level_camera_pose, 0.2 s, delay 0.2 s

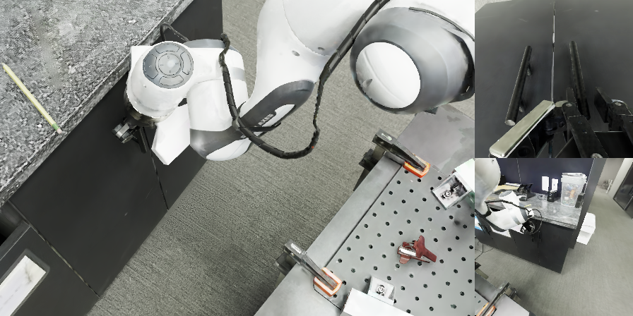R -199 968 565, -30 92 26, -63 1 -77, 30. Camera 817, 0 89 45, 100 0 0
R450742391470592526437501423030

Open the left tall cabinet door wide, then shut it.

R448744394469592526436500423000
